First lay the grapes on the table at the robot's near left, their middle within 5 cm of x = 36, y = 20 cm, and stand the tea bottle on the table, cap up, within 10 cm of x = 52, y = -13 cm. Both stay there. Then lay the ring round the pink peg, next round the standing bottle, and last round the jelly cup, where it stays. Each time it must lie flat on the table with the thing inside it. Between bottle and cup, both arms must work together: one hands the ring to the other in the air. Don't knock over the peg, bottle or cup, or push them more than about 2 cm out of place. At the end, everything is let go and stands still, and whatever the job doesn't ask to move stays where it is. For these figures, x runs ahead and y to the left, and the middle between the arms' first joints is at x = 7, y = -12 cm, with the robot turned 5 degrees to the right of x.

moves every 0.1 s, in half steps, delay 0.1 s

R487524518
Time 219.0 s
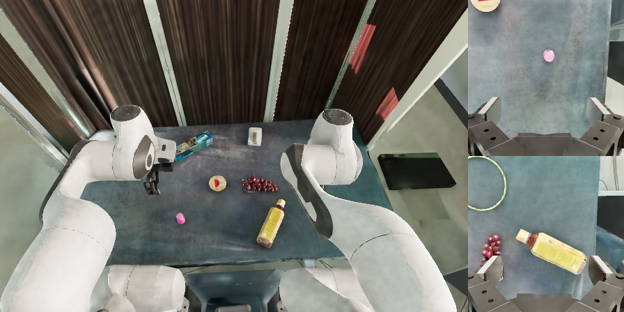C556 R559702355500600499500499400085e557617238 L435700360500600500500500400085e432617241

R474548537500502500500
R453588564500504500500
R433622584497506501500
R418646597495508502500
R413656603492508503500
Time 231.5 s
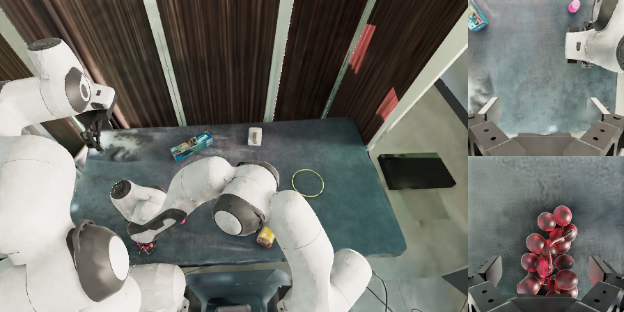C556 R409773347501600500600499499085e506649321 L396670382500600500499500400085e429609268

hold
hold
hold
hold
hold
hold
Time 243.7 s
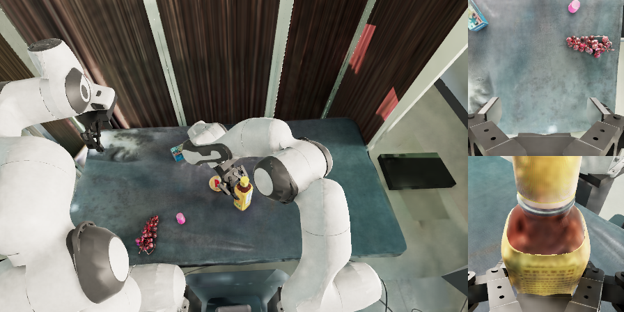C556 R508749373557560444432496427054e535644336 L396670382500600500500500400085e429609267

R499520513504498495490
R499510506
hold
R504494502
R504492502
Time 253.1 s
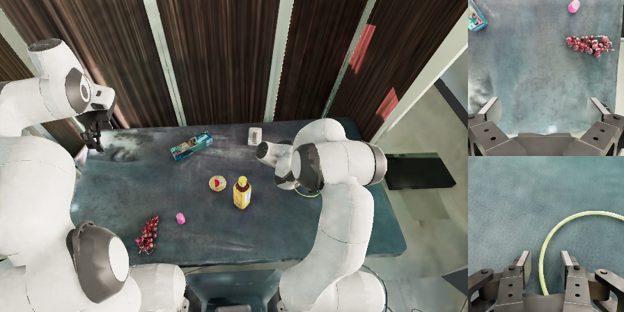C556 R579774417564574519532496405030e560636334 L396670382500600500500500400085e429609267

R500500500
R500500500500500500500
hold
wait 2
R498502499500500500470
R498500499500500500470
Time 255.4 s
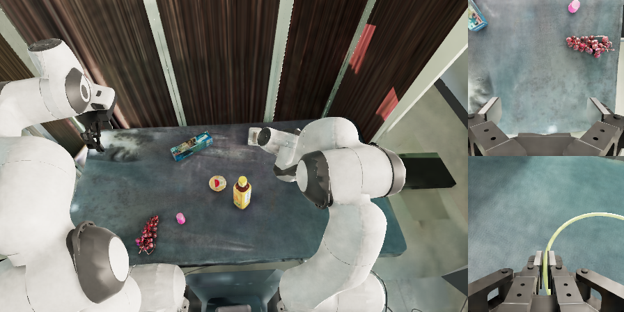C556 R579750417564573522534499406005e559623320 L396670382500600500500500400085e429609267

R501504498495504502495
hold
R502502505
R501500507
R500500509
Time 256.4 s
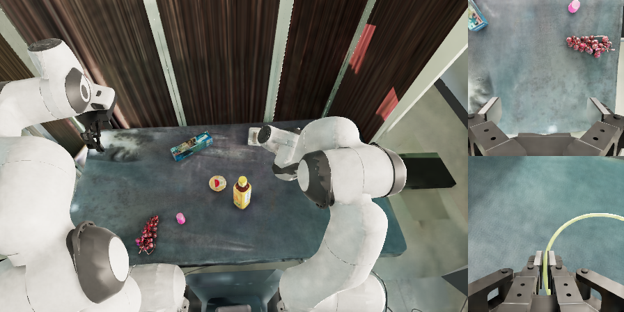C556 R579750417564575519532497405005e559623320 L396670382500600500500500400085e429609267

hold
hold
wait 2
R478470496500506500495
R455442493500514500495
R422404488501520498495
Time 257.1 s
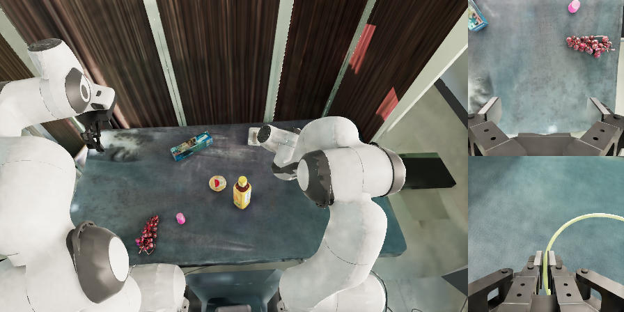C556 R578750416564575517529497404005e559623320 L396670382500600500500500400085e429609267

R397372484502524496495
R377354476502528496495
R370348471503530497495
R365358469503530497495
R366370467503532497495
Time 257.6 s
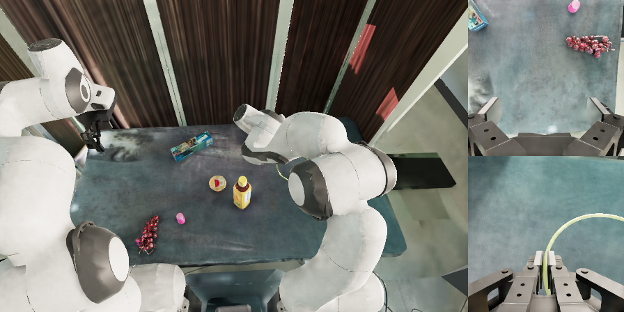C556 R556729413566575504511495401005e552620315 L396670382500600500500500400085e429609267

R362390465505534498495
R356406465505536498495
R348432463505538498495
R338454465505540498495
R333486465506540496495
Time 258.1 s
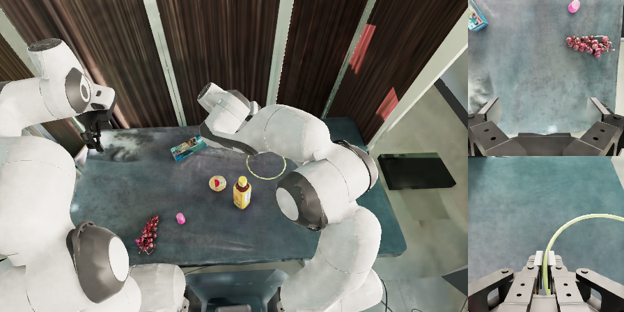C556 R527708403566575490491494401005e543621313 L396670382500600500500500400085e429609267

R330510464506540496495
R333540461504542495495
R338558459504542495495
R347578459504542495495
R355590457506542496495
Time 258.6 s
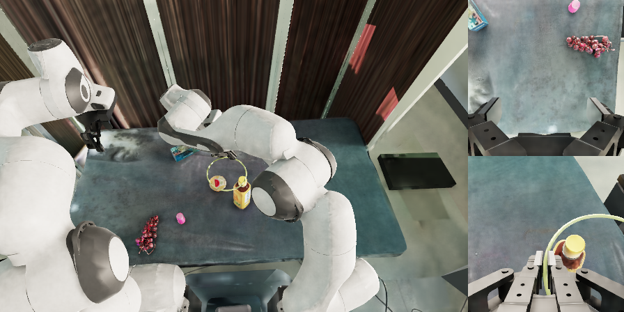C556 R494711391562575475469494405005e530632322 L396670382500600500500500400085e429609267

R365604458507542494495
R372612459507542494495
R380622458507542494495
R386628461508542493495
R404634469508538493495
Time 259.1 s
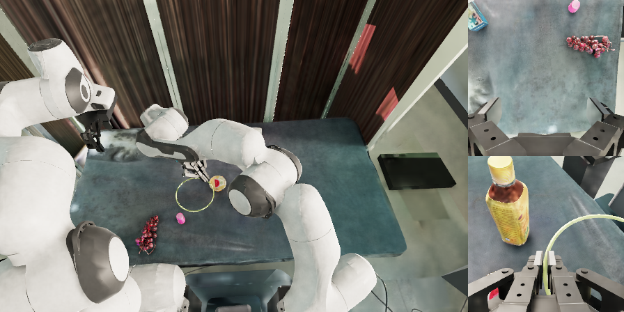C556 R468732378554574460448492415005e517649330 L396670382500600500500500400085e429609267

R417642479510534493495
R444646498511524496495
R466646511512516497495
R485622519512510497495
R493598521512508497495
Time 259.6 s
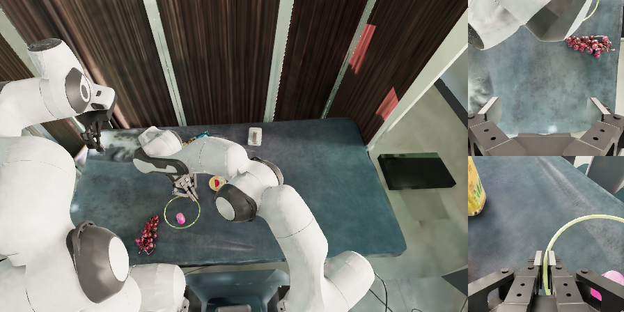C556 R457759371550572452436492423005e509667334 L396670382500600500500500400085e429609267

R493570521512506497495
R492552523512506497495
R490530522512504497495
R490518522514504498495
R493510521514504498495
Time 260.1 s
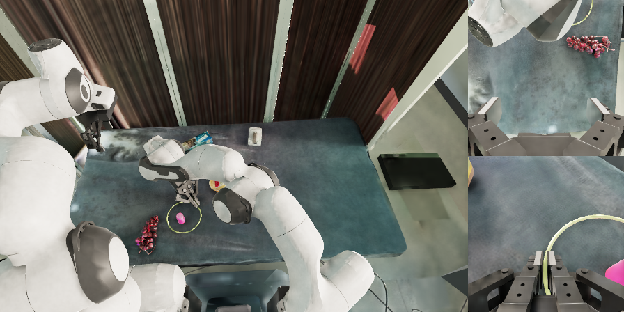C556 R457771371549572450435492424005e507675335 L396670382500600500500500400085e429609267

R493506519512504497495
R496504518512504497495
R496504518512504497495
R498506514511502496495
R498504508508502497495
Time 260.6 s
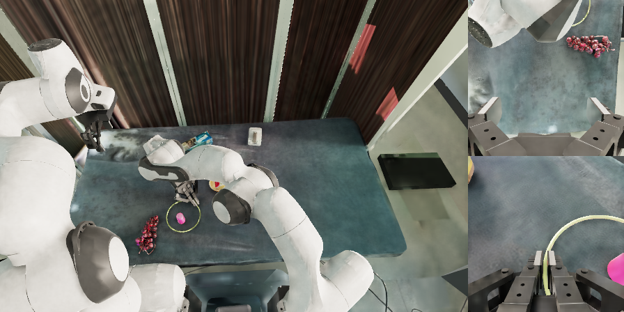C556 R456772373548573452434494425005e507675335 L396670382500600500500500400085e429609267

R500502504
hold
R503498503
R504498502
R504498502
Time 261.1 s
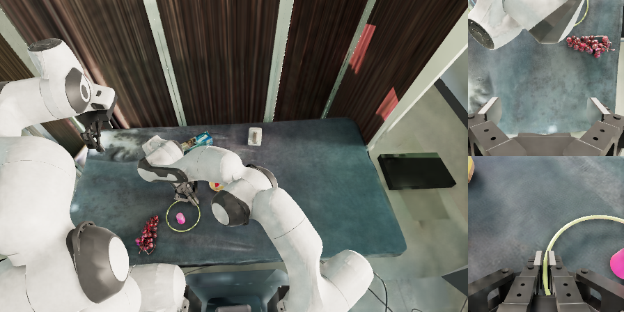C556 R455773374549574454433497425005e506676334 L396670382500600500500500400085e429609267

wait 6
R502504501
R502510501
R502510501
R502516501
R502522501
R503524499
R503528499
R503530499
R502526501
R502528501
R502534501
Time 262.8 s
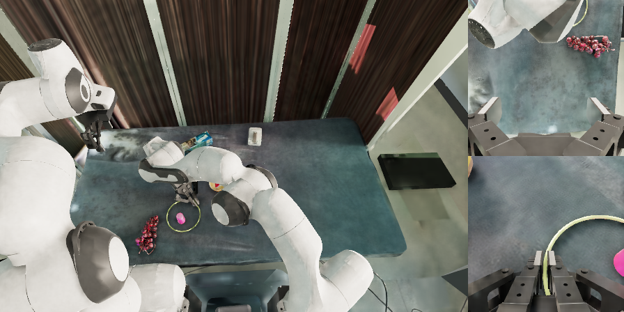C556 R456774374549574454433497426005e506676334 L396670382500600500500500400085e429609267

R502534501
R500500500
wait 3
R500500500500500500519
R500500500500500500519
R500500500500500500519
R500500500500500500509
hold
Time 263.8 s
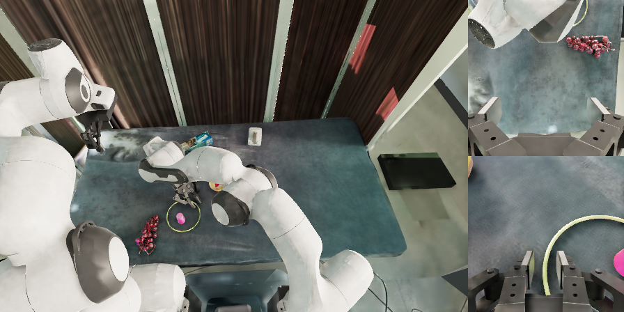C556 R456774374549574454433497426024e506676334 L396670382500600500500500400085e429609267

hold
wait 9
R498500499500500500476
R497500501500500500476
R497500501500500500477
R497500501500500500491
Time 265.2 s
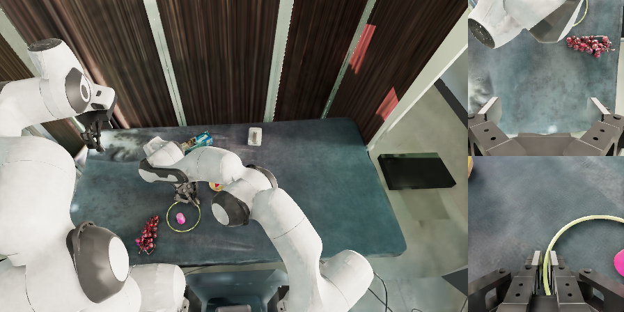C556 R456774374549574454433497426007e506676334 L396670382500600500500500400085e429609267

hold
hold
R498472499
R500446500
R501402498
R504366495
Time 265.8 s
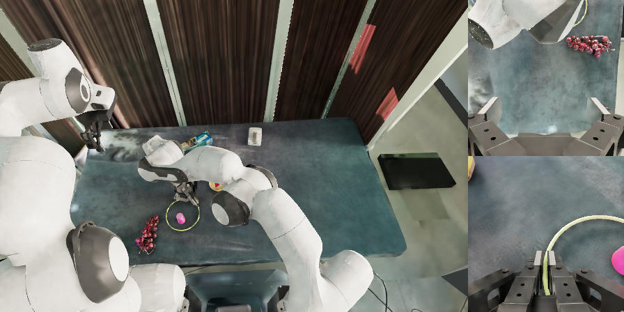C556 R455772375548575454433498425005e506675334 L396670382500600500500500400085e429609267

R506364492
R506378487
R508424482
R511466481494500499496
R512494479492500498496
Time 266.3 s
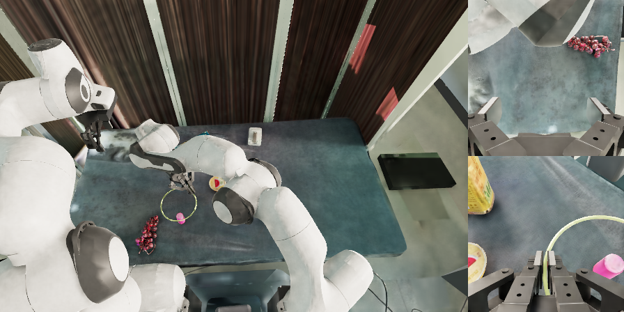C556 R454751376548576456433499425005e507665332 L396670382500600500500500400085e429609267

R513504477492500498496
R511504481492500498496
R509500484494500499496
R508496488
R507494494
